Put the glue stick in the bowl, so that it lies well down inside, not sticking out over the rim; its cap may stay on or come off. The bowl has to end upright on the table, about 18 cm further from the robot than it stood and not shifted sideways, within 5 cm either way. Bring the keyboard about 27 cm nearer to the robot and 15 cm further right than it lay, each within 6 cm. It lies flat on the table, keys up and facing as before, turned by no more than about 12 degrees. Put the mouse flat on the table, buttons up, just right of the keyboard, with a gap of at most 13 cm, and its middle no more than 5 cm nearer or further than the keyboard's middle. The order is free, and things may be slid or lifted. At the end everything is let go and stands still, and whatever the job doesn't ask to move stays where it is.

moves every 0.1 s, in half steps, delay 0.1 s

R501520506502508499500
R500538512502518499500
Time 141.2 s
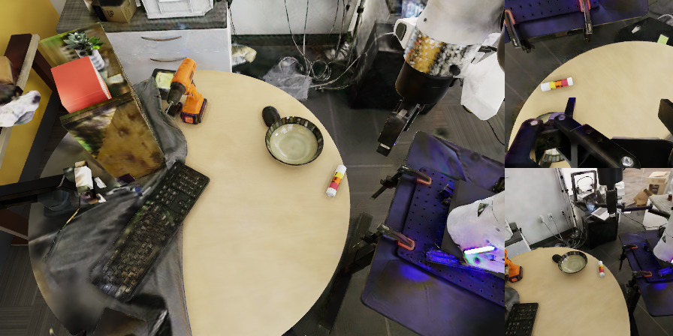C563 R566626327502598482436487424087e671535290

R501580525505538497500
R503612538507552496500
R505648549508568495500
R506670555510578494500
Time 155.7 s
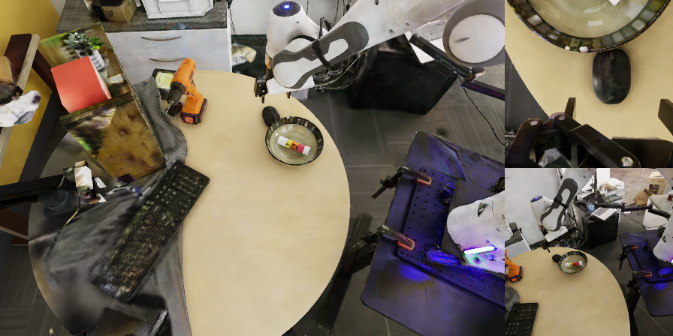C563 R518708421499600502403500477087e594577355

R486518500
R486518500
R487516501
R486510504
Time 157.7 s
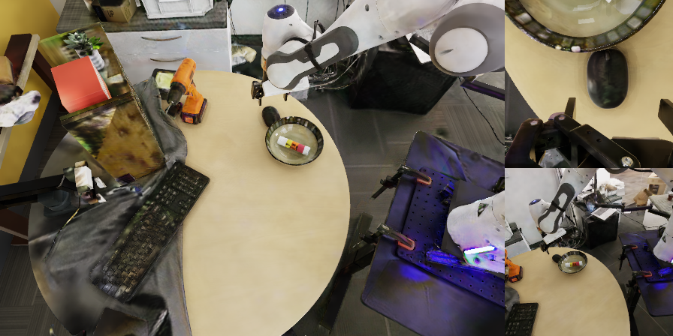C563 R516712420501600499403501477087e592582356

R493600504504488502500
R487592510505490504500
R484576517505494504500
R482562521505496504500
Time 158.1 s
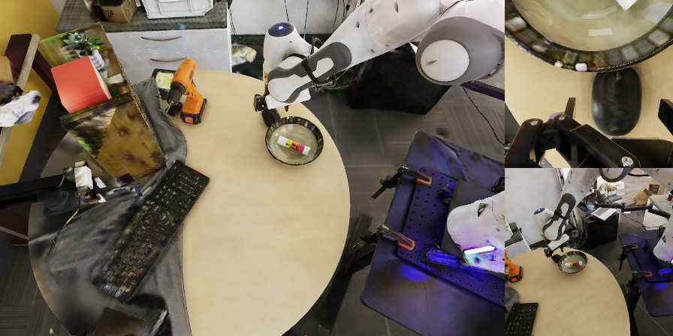C563 R518725418502600497404501472087e590589358

R480544522507498503500
R480532522508498505500
R482522521508498505500
R483516518508498505500
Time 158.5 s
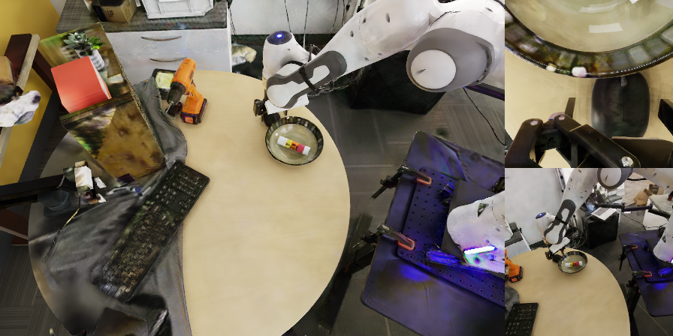C563 R518730418502600497404501471087e589594358

R484514517507498503495
R484512517507498503495
R486512516507500503495
R488514515507500503500
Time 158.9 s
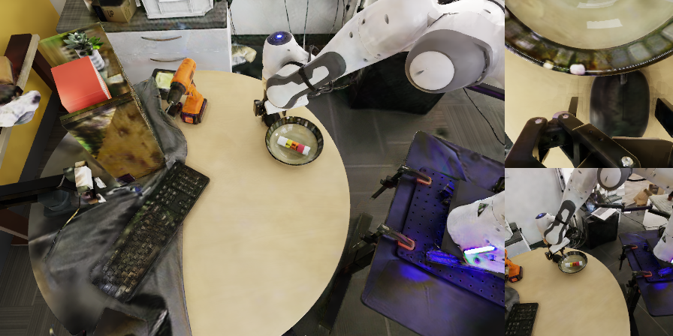C563 R518731419501600498404501471082e589595359

R489512512506500501460
R494510509506500501460
R494506506503498501460
R498500504502500499460
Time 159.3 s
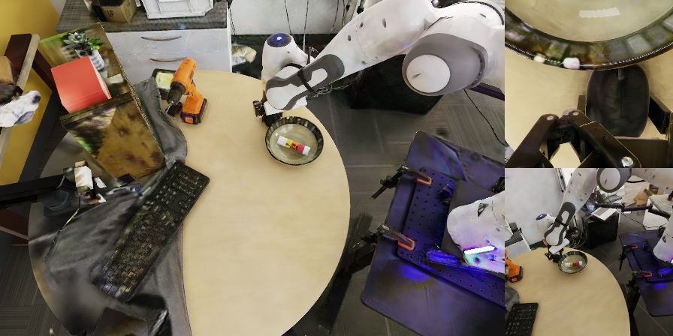C563 R516732420500600499404500471065e589596359

R501500502502500499460
R502500499502500499460
R503500498500502500460
hold
